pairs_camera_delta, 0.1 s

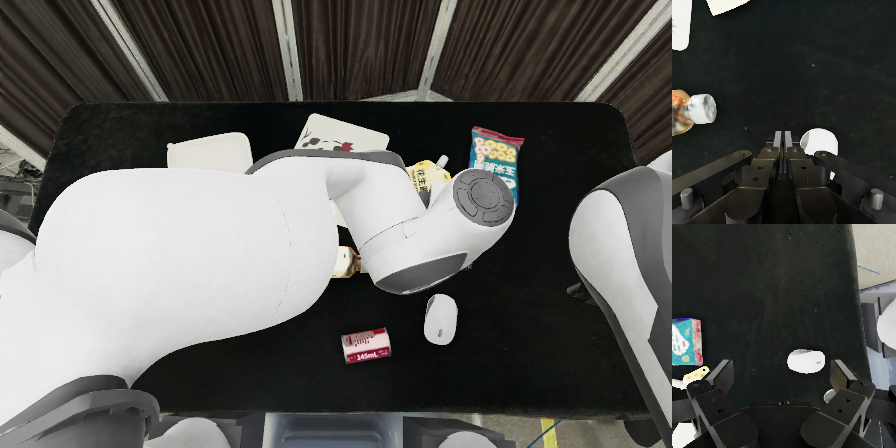R 334 49 560, 1 39 92, -27 89 -37, 85. L 165 78 741, 3 33 94, 99 13 -7, 2. Camera 844, -1 -36 -93

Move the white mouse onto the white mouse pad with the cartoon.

L: position x=+10 y=+18 z=-2 rotation rx=-0.4 ry=+0.3 rz=+1.0 grip=+40
